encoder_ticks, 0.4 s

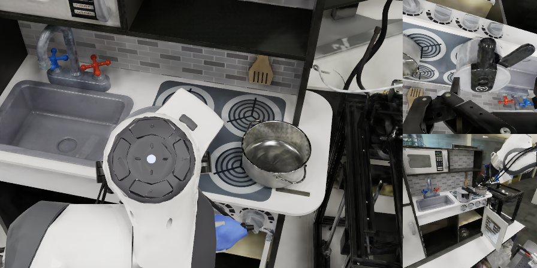R joints 9 -31 -1 -142 4 146 -7, 518 78 163, 56 13 -82, -20 98 2, 88. Camera 65 -27 776, 65 5 -76, 8 -100 0
2154,1700,2032,436,2089,3714,1970,88

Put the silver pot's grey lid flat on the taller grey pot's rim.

2143,1635,2036,425,2078,3663,1977,88
